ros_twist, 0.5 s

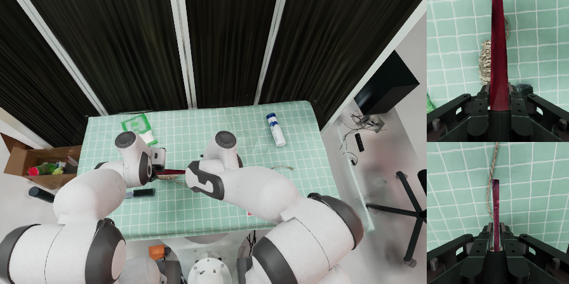R 407 -16 121, 2 21 -98, -100 6 -1, 11. L 414 204 102, -1 -9 -100, -100 5 1, 22. Camera 51 -33 1179, 42 -2 -91, -4 -100 0

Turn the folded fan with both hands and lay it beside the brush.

right_twist: {linear: {x: 0.001, y: 0.012, z: 0.000}, angular: {x: 0.01, y: 0.01, z: 0.14}}
right_gripper: {position: 0.000}
left_twist: {linear: {x: -0.031, y: 0.011, z: 0.000}, angular: {x: -0.01, y: -0.01, z: 0.14}}
left_gripper: {position: 0.000}
